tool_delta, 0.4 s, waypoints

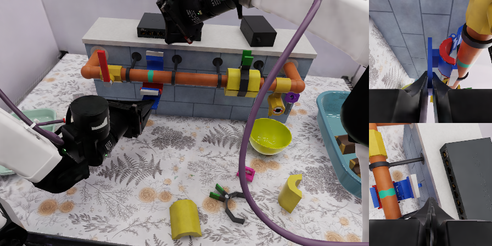R -28 253 543, -72 53 45, 33 -30 89, 0. L -73 374 452, 26 13 96, 3 -99 13, 6. Camera 519, 3 69 72, 100 -4 0

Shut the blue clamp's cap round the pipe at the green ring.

L499530502488500499494
